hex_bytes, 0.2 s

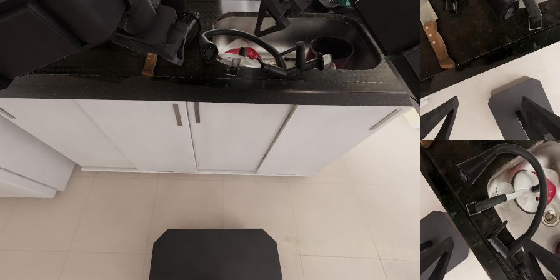R 133 229 437, -38 88 29, 60 -1 80, 84. L -97 241 342, 15 93 34, 91 0 -41, 81. Base. Camera 546, 0 86 50, 100 0 0

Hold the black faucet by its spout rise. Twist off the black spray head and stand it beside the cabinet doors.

8008008008008008002958008008008008008003268767D5800
